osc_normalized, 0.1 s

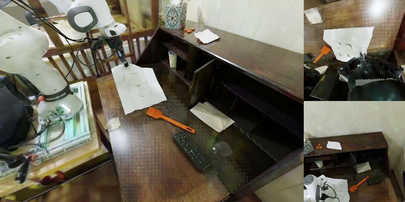R 373 27 176, 19 -6 -98, 19 98 -3, 9. Camera 241 -650 523, 26 66 -71, 89 -44 -8

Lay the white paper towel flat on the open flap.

[-0.002, 0.070, -0.111, 0.002, 0.025, 0.000, 1.00]
